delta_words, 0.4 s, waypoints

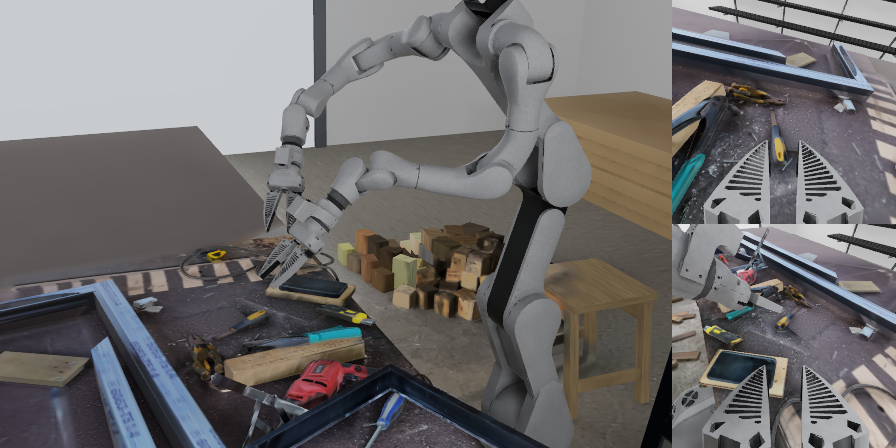R -156 728 1968, -12 73 -67, -98 -1 17, 51. L -162 777 1740, -65 67 -36, -58 -13 80, 42. Camera 888, 0 34 94, 100 0 0

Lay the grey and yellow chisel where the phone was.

done
